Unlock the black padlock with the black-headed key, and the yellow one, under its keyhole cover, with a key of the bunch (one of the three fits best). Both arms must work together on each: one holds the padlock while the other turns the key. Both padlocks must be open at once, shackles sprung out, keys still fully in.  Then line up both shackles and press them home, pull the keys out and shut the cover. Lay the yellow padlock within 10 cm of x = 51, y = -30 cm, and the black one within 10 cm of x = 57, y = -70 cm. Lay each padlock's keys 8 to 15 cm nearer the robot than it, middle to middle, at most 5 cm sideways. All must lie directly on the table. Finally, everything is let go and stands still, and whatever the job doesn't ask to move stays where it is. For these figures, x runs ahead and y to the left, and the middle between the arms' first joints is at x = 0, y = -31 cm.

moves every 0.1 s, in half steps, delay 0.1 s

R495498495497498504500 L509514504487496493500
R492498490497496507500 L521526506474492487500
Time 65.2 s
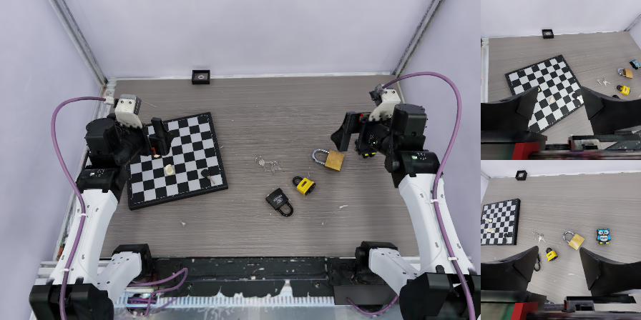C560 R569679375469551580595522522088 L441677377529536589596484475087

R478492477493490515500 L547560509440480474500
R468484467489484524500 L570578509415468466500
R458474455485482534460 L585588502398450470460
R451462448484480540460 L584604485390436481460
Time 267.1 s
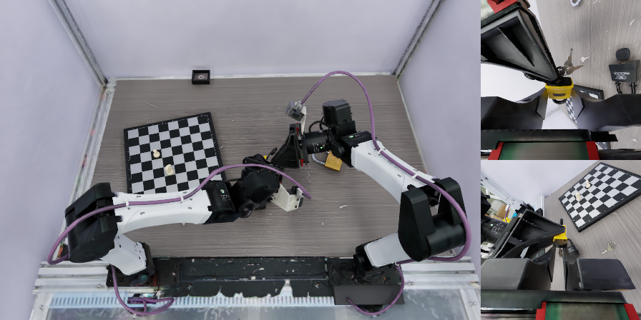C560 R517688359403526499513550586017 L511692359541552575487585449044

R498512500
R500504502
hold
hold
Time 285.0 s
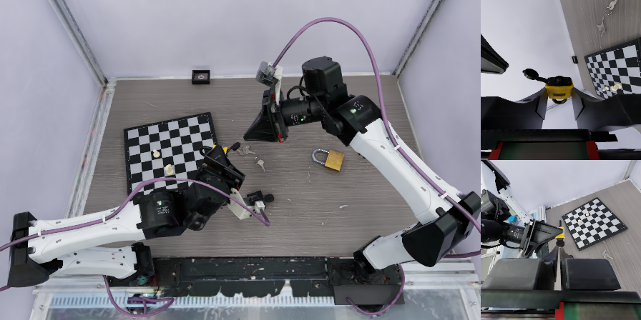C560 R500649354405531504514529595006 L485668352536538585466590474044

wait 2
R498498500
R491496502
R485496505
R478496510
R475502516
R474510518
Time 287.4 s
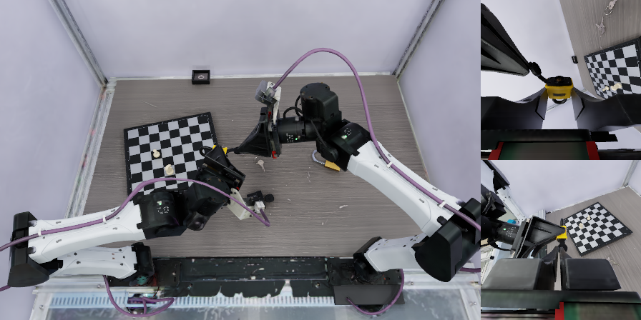C560 R497658351403521508514528595005 L485668352536538585465590474044

R495522503502508535500
R495520503502510535500
R495520503502512533500 L502496500
R497520506504514533500 L502496500
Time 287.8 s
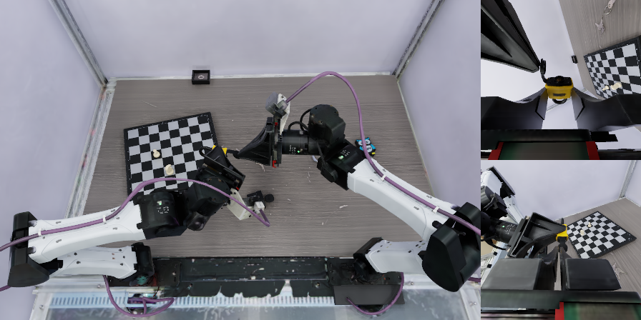C560 R497662350401504511512529595005 L485668352535539585465590474044

R493518507504514533500 L502496500
R489520504503514535500 L502496500
R489522504502512533500 L502496500
R493526503501512529500 L502496500
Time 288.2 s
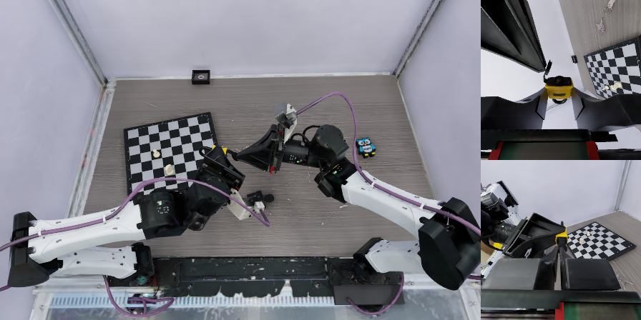C560 R496663350402489515512528595005 L485668352535538585465590474044

R502524502499512524500
R506524501498512522500 L502496500
R502524502497510516500
R495524505496508509500
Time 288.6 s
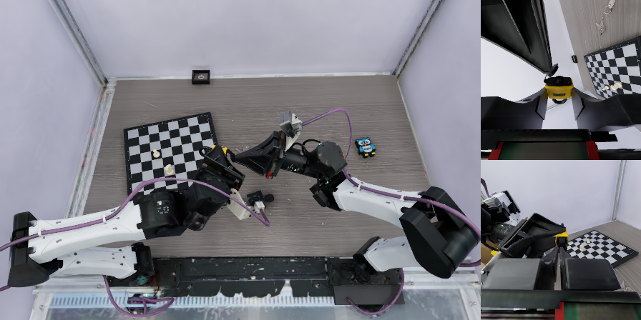C560 R495664349405476519512527596005 L485668352535538585465590474044

R487522506495506503500
R482522509494504501500
R480522510492504499500
R475518512493504497500
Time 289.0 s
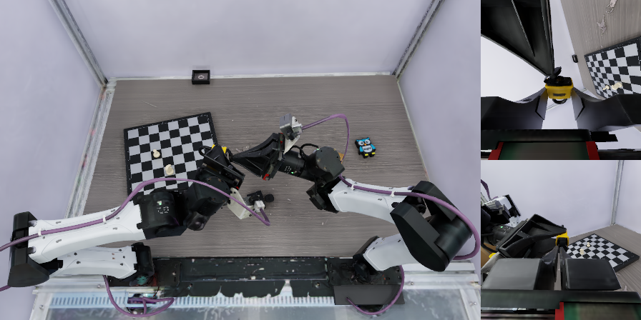C560 R493665349406472519512527596005 L484668352535538586465590474044

R475512514493504497500
R477510514494504497500
R483512513494504497500 L502504498
R487516514495504495500 L502506498
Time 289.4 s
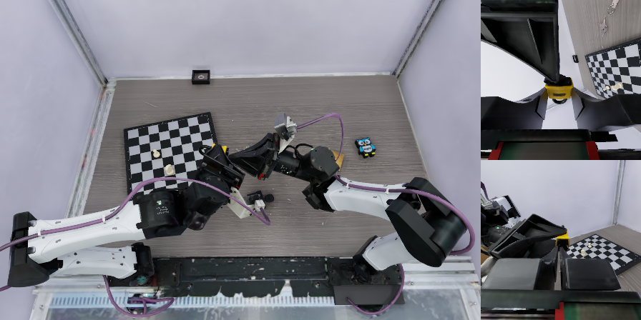C560 R490664349406472519511528595005 L485667352535537586466591475044

R491516513495504495500 L502506498
R493516513495504495500 L502506498
R502518511495504495500 L502506498
R513522509495504495500 L500506500
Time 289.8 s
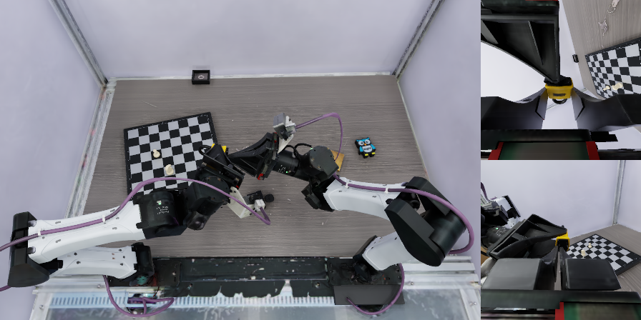C560 R490664350406472520511528595005 L485667352535537586466591475044

R524524504496504497500 L500506500
R530526502496504497500 L500506498
R533528496496502497500 L502506498
R536524495 L498504500
R536518495 L493502503
R530516493 L491502502
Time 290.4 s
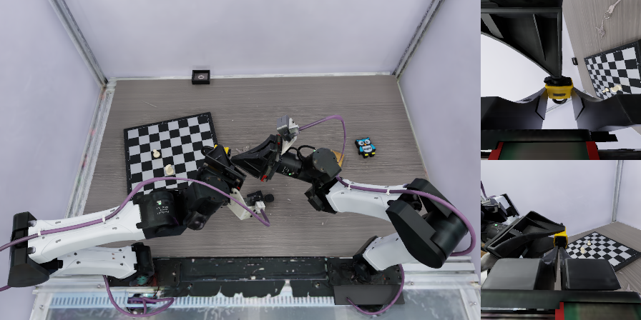C560 R493666349406473521513529595005 L486667352538538584466590474044

R528518493 L491500502
R528520493 L491502502
R530522493 L494502501
R525518495 L494500501
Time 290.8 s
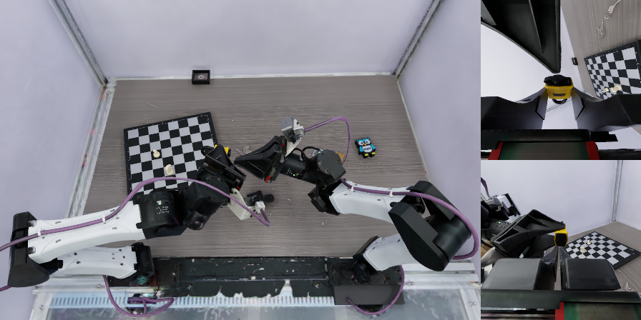C560 R495667349406473520512529595005 L486667352537538585466591474044

R519516495 L494502501
R515516495 L494502501
R515518497 L496504501
R515518497 L498504500
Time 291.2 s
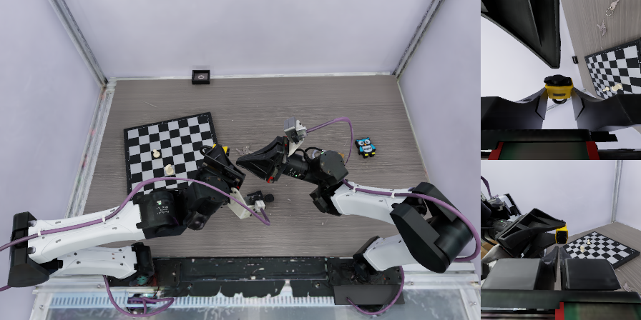C560 R496667349406472520512528595005 L485667352536537586466591475044

R515518499 L498504500
R513516498 L500504500
R506508499 L500504500
R504502499 L500504500
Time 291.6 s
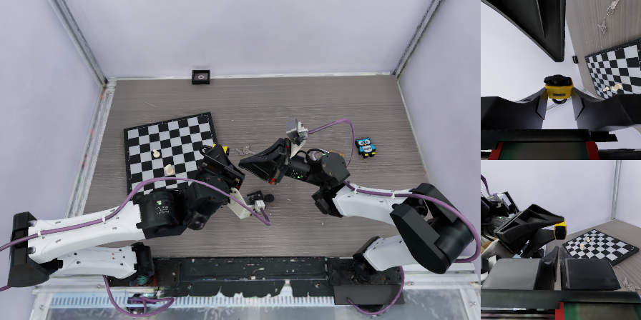C560 R498669348406474521513530595005 L485667352536537586466591475044

L500504498
hold
hold
hold
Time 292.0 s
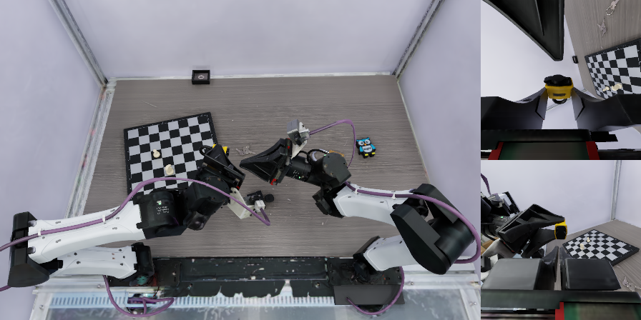C560 R498669348406473521512529595005 L485667352536537586466591475044

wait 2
R502504500 L495500505
R504504501 L492500511498500500490
R510508500 L483496525494498497490
R516510499 L477492536493498493490
R521510498 L477488547490498490490
R521508496 L482480550488500486490
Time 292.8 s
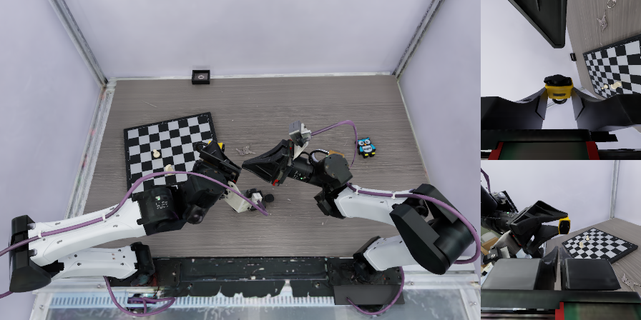C560 R500671349406474522513530594005 L481668357531540586468590471044

R520504494 L496476554485500481490
R518502493 L507468558484500477490
R516502493 L525468564481500474490
R515502495 L532476565477498469490
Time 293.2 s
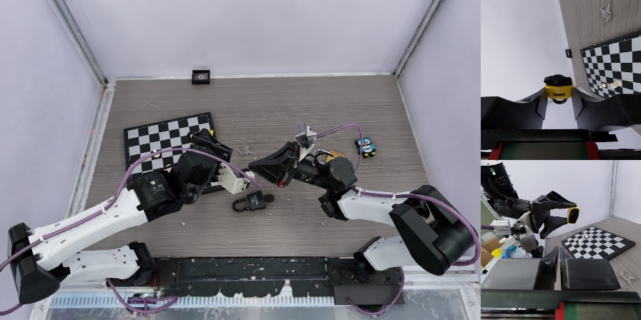C560 R504673348406474522514530594005 L476668367528545585476589461044

R511500494 L540486569474494467490
R509500496 L546492570473490462490
R505498497 L555500576471486460490
L560506579470482456490
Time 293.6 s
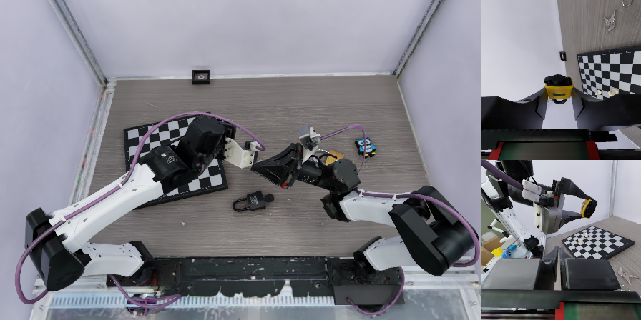C560 R505673348406474521513530595005 L480669377526552581488585449044

R498496500 L567516586466476453490
R496498499 L570524591465472451490
R492496500 L572538595461466446490
R488492500 L571552597458462443490
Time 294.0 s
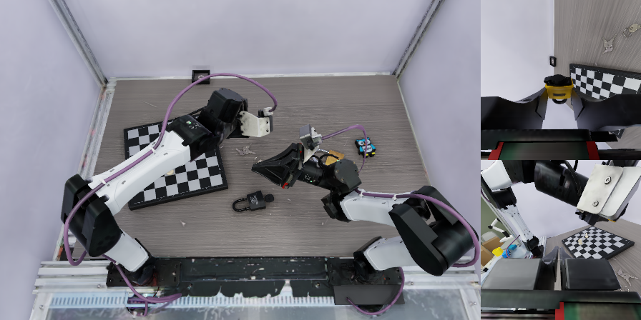C560 R506673348406473521513530595005 L489676394524562575513574434044

R482490501 L567570598454456440490
R478486506 L562582601453452438490
R472482507 L554602602449444435490
R470476510 L544616600446440433490
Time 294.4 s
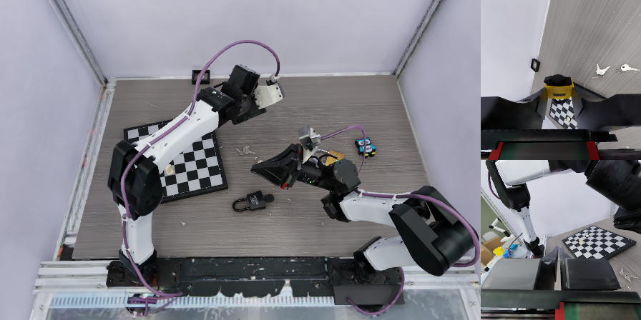C560 R504673347405474520512531594005 L497692412522572566546552428044

R467472514 L529630593444436430490
R466472516 L519640583444432430490
R470476517502506500500 L510630557453442438490
R473480515502506498500 L509610538461454448490
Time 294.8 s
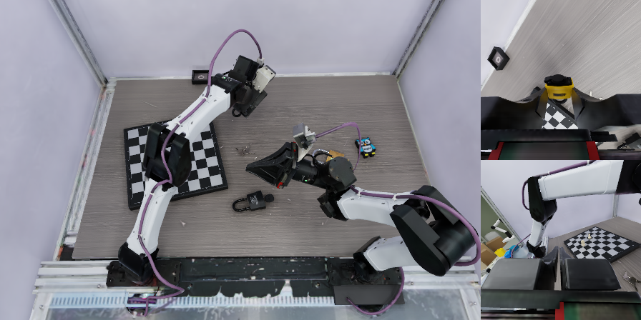C560 R501671347406474519511531595005 L498717428521581555579519442044

R479484514502506498500 L516574513475472461490
R483486513 L527538509490486470490
R487484514504504501500 L533512508501496476490
R488482512504504503500 L528506511506500481490
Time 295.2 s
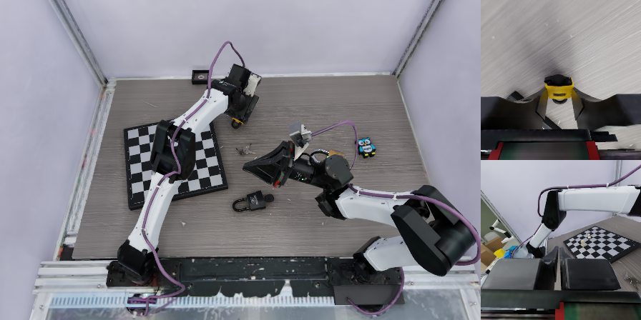C560 R500671347405475521512532594005 L496731429522585548588504453044

R488480510506504503500 L525508507503502486490
R488480510506504503500 L523500508505504487490
R490484510 L521498506502504488490
R493494507 L518500503502504490490
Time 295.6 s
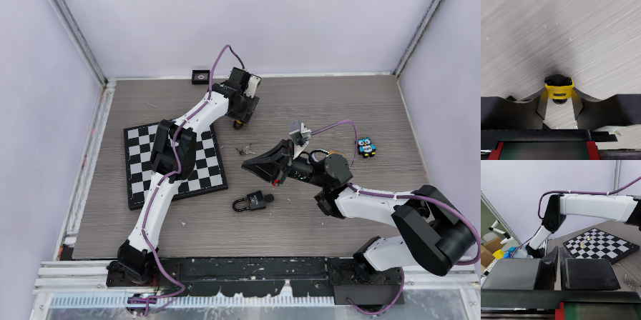C560 R499669348406474521512530595005 L497733429523584550589503454044

R497504506 L516500499500504490521
R498508502 L516500499500504490521
R498508502 L515500497498504491520
L515496495498506491500
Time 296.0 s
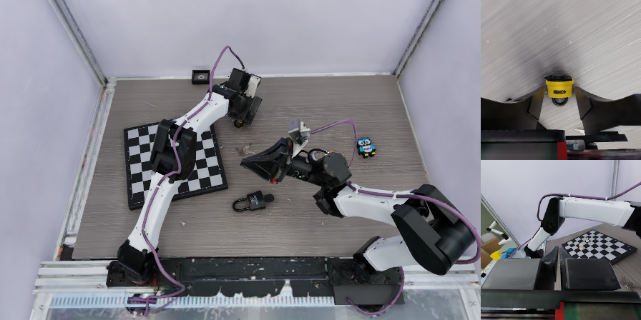C560 R499669349406473522514530595005 L497734430524583551589503454063

L515496495498506491500
L513496496497504493500
L509496496499502496500
L505496497
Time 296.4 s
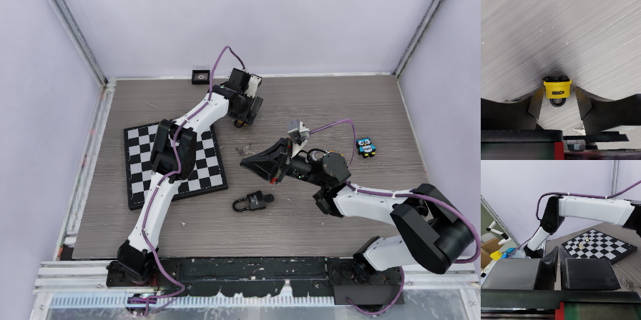C560 R499669349406474522514530594005 L499734430527582550588500452063

hold
hold
hold
hold
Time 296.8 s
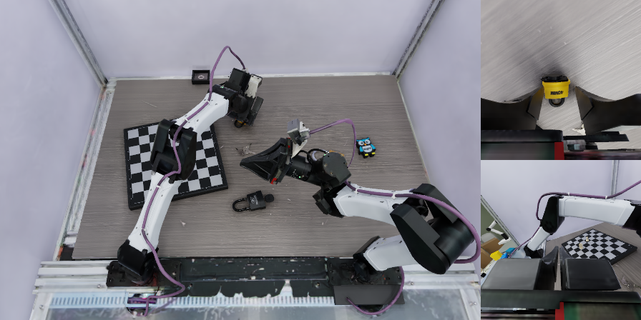C560 R499669349406474522514530594005 L499734429527582549588499452063

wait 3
L496492497500500500508
L495488495500500500508
L492474486500500500506
L489456482
R502498500 L483434470
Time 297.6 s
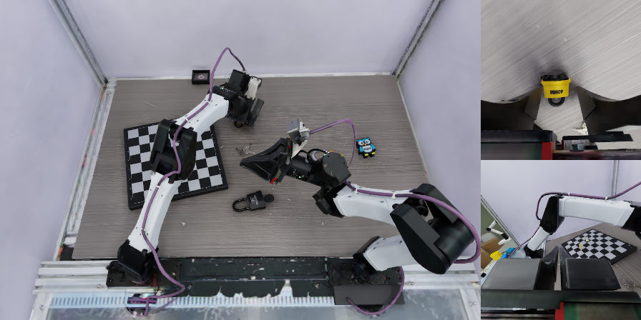C560 R499669349406474522514530594005 L498735428527584548588499452071

R502498502498500500500 L478414463
R507496516494504499528 L468394435504506499512
R514494531488508500528 L456384412504512501512
R524490553480514500520 L440386377502520502508
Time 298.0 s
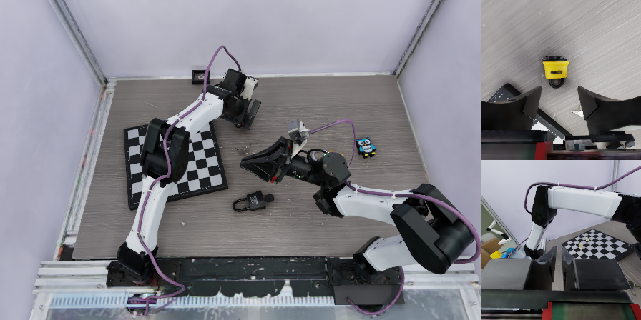C560 R498669349406474522514530594022 L494726420526584547588499452078

R534488569473518501500 L433390357501528504500
R542488579469520500500 L430406344497532506500
R544488578467522502500 L430418342496536509500
R543490571467520504500 L436438345492536511500
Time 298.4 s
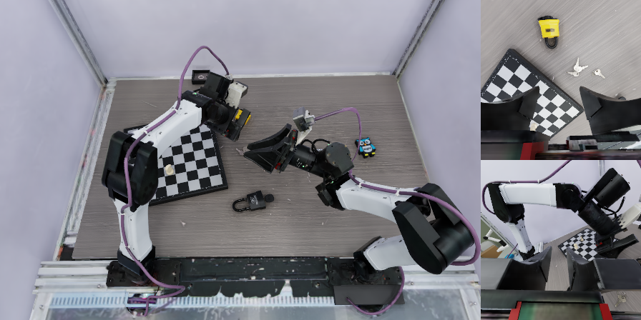C560 R503667360409476533522540589033 L483707395531584544581500442082

R544490567467520504500 L440454344490536512500
R543488563471520505500 L453470351487538514500
R543488563473520505500 L464480357485538513500
R540488556475518505500 L482492368485538515500
